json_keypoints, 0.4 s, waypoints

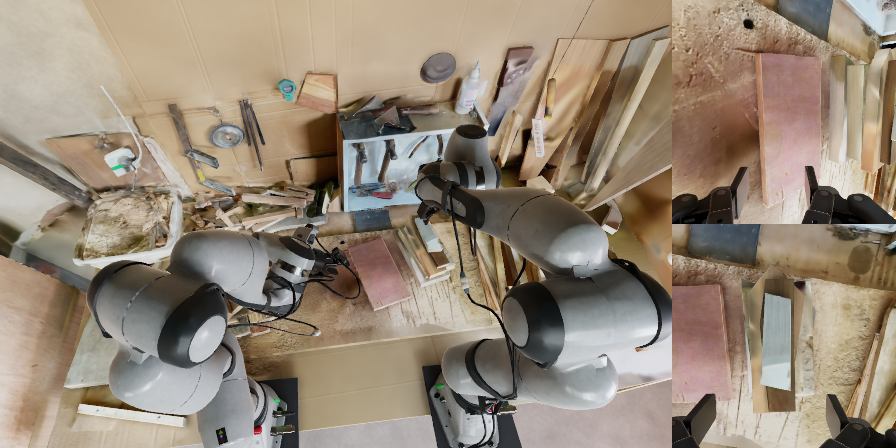R 450 -293 250, -1 0 -100, 21 -98 0, 90. L 370 19 135, 15 -64 -75, 17 -73 66, 50. Camera -153 49 1174, 55 -2 -83, -8 -100 -2
{"right": {"points": [451.0, -293.0, 370.2, 438.5, -239.1, 250.4, 461.2, -346.3, 250.0]}, "left": {"points": [352.1, 96.1, 225.3, 375.8, -6.8, 158.3, 363.6, 44.7, 111.9]}}

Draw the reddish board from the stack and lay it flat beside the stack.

{"right": {"points": [443.0, -294.5, 372.9, 431.3, -240.9, 253.0, 454.7, -347.7, 252.8]}, "left": {"points": [352.6, 93.2, 221.7, 376.9, -7.6, 152.0, 364.2, 44.8, 107.1]}}
